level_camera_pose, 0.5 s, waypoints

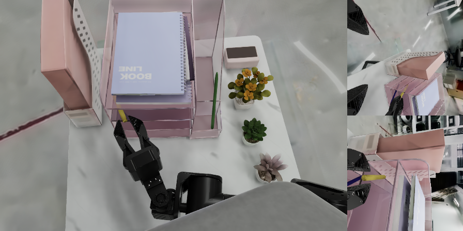R -129 720 305, -42 19 89, 90 -1 43, 23. L -427 511 77, 21 59 78, 97 1 -26, 92. Camera 885, 0 91 41, 100 0 0
R468680326458519589590499543023 L393628269521559578597501474092

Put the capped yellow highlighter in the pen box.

R466681331458519589590500543024
